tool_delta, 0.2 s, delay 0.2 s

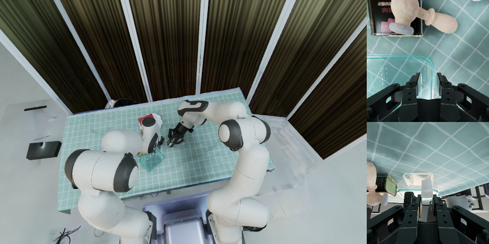R -98 1114 550, -59 56 -58, 70 0 -71, 17. L -188 1132 520, -1 100 0, 71 1 70, 28. Camera 1216, -1 84 54, 100 1 0

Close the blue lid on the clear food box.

R500500500500500500483 L505506511499500501500
